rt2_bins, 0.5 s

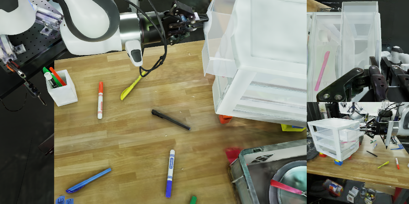R 612 270 284, 54 84 -4, 3 3 100, 8. Camera 860 -186 777, -32 35 -88, 73 68 1

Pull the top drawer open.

0 93 107 128 128 128 128 253
